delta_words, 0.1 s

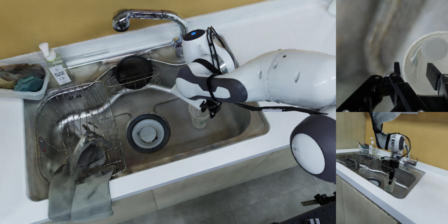R 156 874 456, 23 94 -26, -63 35 70, 44. Camera 816, 0 89 46, 100 0 0

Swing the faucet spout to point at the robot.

R left 20 up 66 away 13 cw 1 open 1
